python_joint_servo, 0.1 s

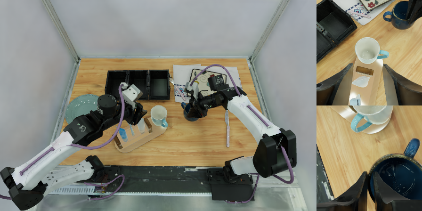R joints 18 79 62 -45 -44 -36, 245 -118 168, 8 76 -64, 92 -31 -25, 7. L joints -47 48 54 -26 -1 0, 209 92 287, 65 -66 -37, -71 -70 0, 44. Camera -167 10 952, 50 2 -86, 1 -100 -1
right.servo_j([0.314, 1.387, 1.077, -0.790, -0.771, -0.622])
right.gripper.move(0.007)
left.servo_j([-0.813, 0.846, 0.944, -0.458, -0.025, 0.001])
left.gripper.move(0.044)

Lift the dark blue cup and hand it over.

right.servo_j([0.319, 1.485, 1.265, -1.060, -0.956, -0.977])
right.gripper.move(0.000)
left.gripper.move(0.045)
